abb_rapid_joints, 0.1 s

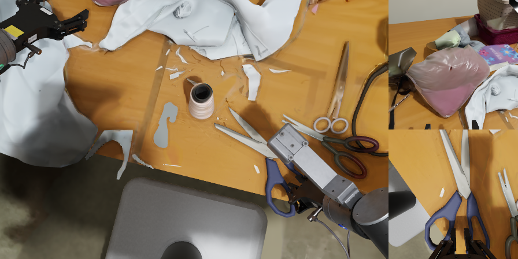R joints 92 69 -126 -131 85 47 -17, 270 -166 38, 15 22 -96, 82 -58 0, 12. L joints 8 19 -19 -117 1 53 -43, 465 305 129, 78 -26 -57, -31 -95 2, 70. Camera 214 9 764, 15 4 -99, 24 -97 -1
T_ROB_R: MoveAbsJ [92.3,68.6,-125.6,-131.0,84.9,47.0,-16.7], vmax, fine, tool0;
T_ROB_R: g_MoveTo 12.3;
T_ROB_L: MoveAbsJ [8.2,18.7,-19.2,-117.1,1.0,52.8,-42.6], vmax, fine, tool0;
T_ROB_L: g_MoveTo 70.4;

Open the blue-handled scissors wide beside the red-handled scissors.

T_ROB_R: MoveAbsJ [92.4,68.2,-125.7,-130.1,84.5,47.1,-16.1], vmax, fine, tool0;
T_ROB_R: g_MoveTo 0.0;
